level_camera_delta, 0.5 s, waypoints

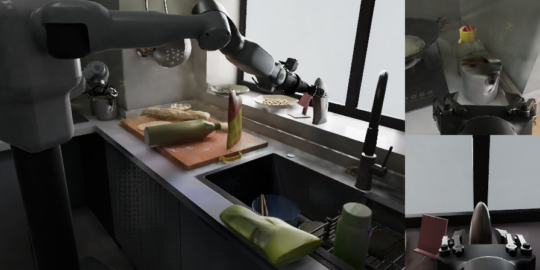R 471 324 1304, 78 37 50, 54 0 -84, 57. L -488 422 1610, -20 57 79, 97 0 25, 89. Camera 553, 0 35 94, 100 0 0

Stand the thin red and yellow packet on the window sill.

R394467441499495501501 L500500500
